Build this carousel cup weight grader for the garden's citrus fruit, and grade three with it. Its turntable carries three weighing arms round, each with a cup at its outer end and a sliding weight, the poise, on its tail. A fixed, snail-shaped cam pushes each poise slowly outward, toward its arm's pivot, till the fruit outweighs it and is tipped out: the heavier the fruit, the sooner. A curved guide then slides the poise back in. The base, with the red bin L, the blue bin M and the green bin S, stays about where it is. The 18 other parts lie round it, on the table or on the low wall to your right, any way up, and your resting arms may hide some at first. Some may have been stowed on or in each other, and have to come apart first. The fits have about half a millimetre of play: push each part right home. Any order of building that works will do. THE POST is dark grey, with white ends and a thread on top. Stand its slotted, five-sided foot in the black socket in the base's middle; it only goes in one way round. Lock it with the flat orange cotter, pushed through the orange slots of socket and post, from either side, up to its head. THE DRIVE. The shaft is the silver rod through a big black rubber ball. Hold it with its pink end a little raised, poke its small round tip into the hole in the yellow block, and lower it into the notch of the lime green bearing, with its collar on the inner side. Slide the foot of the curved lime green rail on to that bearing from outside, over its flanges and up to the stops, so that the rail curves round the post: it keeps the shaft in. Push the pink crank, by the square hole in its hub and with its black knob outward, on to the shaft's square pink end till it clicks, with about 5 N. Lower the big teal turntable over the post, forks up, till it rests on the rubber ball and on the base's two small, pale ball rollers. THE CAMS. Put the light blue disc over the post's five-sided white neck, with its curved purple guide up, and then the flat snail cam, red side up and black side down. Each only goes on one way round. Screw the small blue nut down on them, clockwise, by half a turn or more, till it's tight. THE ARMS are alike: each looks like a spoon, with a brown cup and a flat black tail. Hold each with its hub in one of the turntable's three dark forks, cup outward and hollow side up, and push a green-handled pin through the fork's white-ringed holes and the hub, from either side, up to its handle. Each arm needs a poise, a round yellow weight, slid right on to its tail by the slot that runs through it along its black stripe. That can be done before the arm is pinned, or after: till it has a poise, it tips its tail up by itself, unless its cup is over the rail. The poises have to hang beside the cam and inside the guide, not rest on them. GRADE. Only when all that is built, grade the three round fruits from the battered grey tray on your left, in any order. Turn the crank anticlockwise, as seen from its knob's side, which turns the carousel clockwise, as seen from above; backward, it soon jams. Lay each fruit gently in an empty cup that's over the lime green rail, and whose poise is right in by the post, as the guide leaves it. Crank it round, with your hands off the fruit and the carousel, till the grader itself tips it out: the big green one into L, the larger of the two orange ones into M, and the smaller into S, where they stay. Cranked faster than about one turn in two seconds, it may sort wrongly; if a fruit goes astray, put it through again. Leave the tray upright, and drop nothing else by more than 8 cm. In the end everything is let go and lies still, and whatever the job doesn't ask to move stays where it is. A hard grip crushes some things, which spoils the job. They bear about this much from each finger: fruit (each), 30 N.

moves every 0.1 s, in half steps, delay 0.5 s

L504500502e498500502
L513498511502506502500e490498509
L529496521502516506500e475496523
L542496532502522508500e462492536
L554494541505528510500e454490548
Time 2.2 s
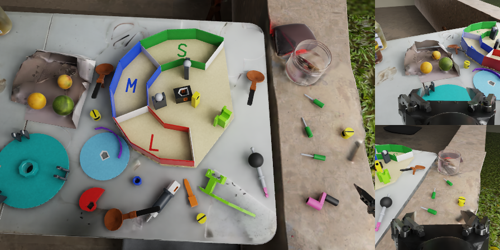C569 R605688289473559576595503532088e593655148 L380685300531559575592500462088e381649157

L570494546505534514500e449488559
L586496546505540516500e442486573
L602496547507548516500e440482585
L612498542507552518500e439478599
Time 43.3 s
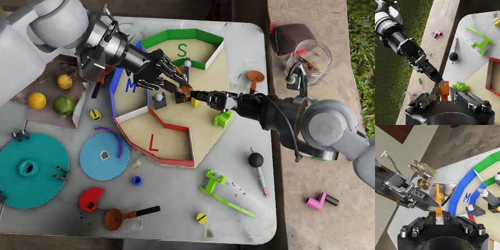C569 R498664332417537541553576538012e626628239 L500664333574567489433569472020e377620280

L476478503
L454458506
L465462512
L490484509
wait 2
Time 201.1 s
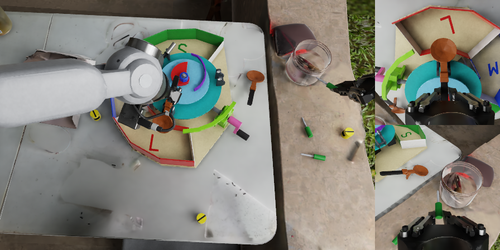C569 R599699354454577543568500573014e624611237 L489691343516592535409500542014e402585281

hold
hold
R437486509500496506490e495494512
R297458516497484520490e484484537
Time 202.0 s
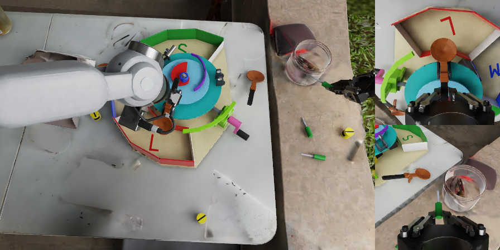C569 R589697355450576542567503574014e624611238 L489693343516592535409500542014e403584281

hold
hold
hold
R439510483496494504490e493500518
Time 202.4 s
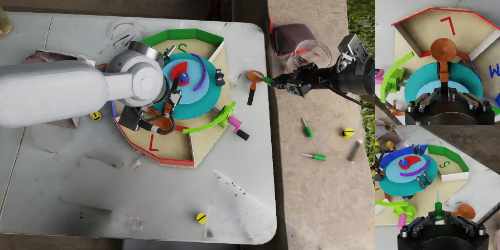C569 R551690353436570532556514581014e620608246 L489693343516592535409500542014e403584281

R309530432485482515490e477506559
R211544363473470525490e463518590
R311532388479476517490e475516559
R392518416486484509490e484514535
R448504467494496506490e493506518
R471504475496496502490
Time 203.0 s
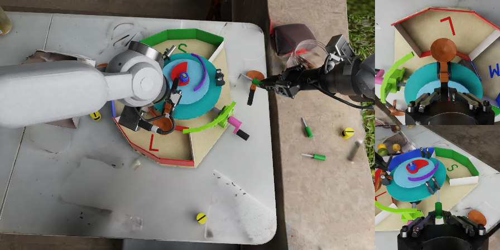C569 R539691350433568528553518583014e619608249 L489693343516592535409500542014e403584281

hold
hold
hold
hold
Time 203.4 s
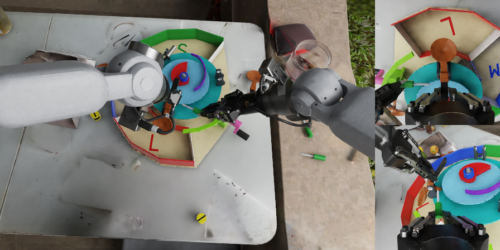C569 R506696333424563512541533585014e615611260 L489693343516592535409500542014e403584281

R496500502494498500490
R494502502486498497490
R498502506490500497490
R500500506
R494500506
R488500507
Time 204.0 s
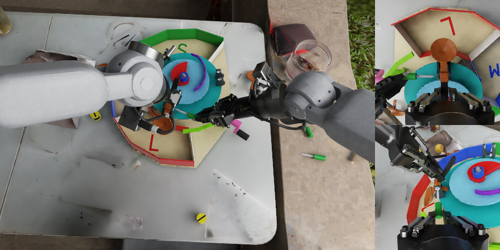C569 R502697329423563508538536585014e614611261 L489693343516592535409500542014e403584281

R486500509
R486500509e483484515
R490500505e485482511
R494500504
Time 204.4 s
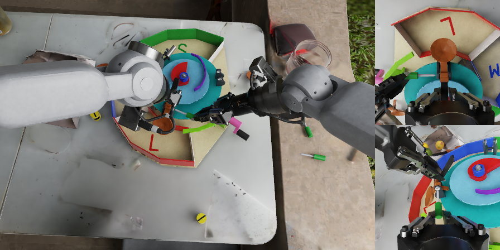C569 R501697330423564504538540583014e611610264 L489693343516592535409500542014e403584281

R492500506
R490500505
R490500505
R492500506
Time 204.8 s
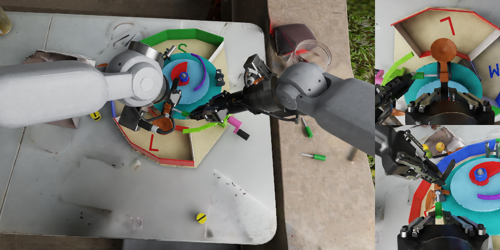C569 R498697331423564504538541583014e609608266 L489693343516592535409500542014e403584281

R492500506
R492500506
R492500506e488488509
R492500506e486486509
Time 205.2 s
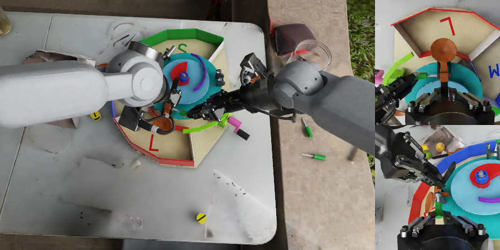C569 R497697332423564504538540583014e608607268 L489693343516592535409500542014e403584281

R492500506
R494500506
R492500506
R492500506
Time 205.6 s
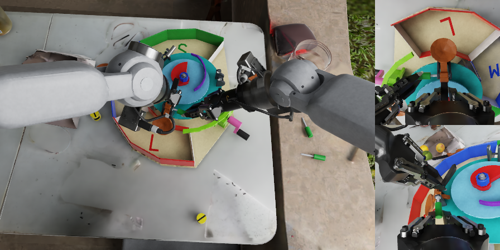C569 R495697333423564504538540583014e606607269 L489693343516592535409500542014e403584281

R492500506
R494500504
hold
hold
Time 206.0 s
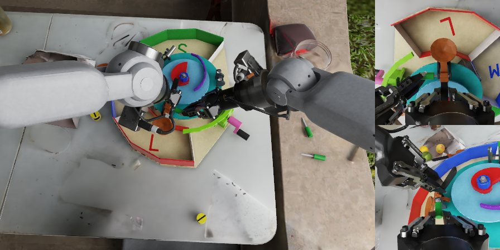C569 R494697333423564504538540583014e604605271 L489693343516592535409500542014e403584281

hold
R500500502502500500514
R500500502502500500508
R500500500500500500506
